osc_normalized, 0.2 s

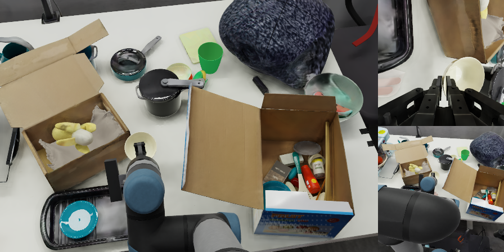R 521 122 98, 64 4 -77, 77 4 64, 7. Camera 3 67 1052, 54 -7 -84, -12 -99 0

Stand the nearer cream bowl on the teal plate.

[0.001, 0.001, -0.006, 0.000, 0.000, 0.000, 1.00]
